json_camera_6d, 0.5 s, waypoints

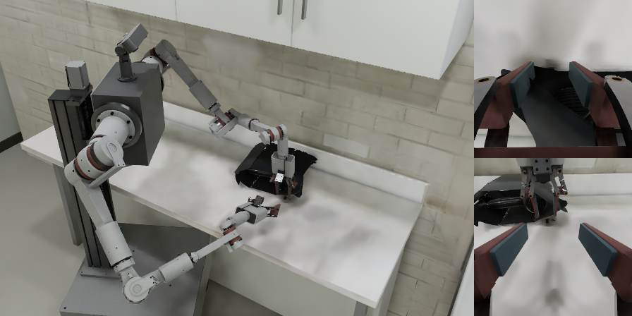R 126 172 1836, 51 -14 85, 84 32 -45, 63. L 191 138 1981, 8 75 65, -90 -23 38, 44. Camera 1290, 0 -83 -56
{"right": {"position": [0.126, 0.172, 1.836], "rotation": [0.204, -0.937, -0.282, 0.836, 0.317, -0.449], "gripper": 0.063}, "left": {"position": [0.191, 0.138, 1.981], "rotation": [-0.437, 0.615, -0.656, -0.896, -0.234, 0.377], "gripper": 0.044}}

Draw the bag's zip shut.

{"right": {"position": [0.127, 0.173, 1.836], "rotation": [0.204, -0.937, -0.282, 0.835, 0.317, -0.449], "gripper": 0.064}, "left": {"position": [0.193, 0.141, 1.976], "rotation": [-0.458, 0.594, -0.661, -0.887, -0.261, 0.381], "gripper": 0.045}}
